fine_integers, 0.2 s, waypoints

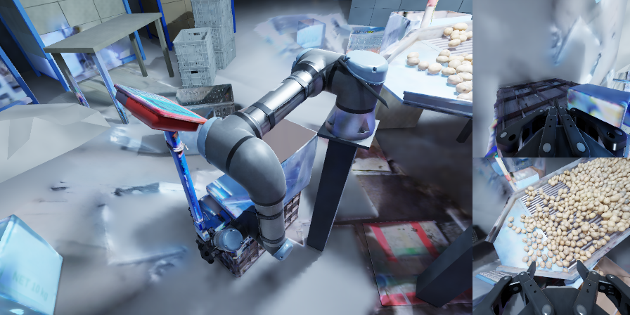R 379 -299 419, 47 1 -88, 4 -100 1, 88. L -369 631 -503, 21 54 -81, 19 79 58, 0. Camera -751 167 503, 60 45 -66, 54 -84 -8
37928,-29868,41863,-30458,-573,-7574,8759,-36895,63058,-50330,3768,28336,8907,15

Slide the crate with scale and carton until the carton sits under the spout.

37929,-29868,41866,-30458,-573,-7575,8760,-34737,63217,-50564,3729,28193,8819,3
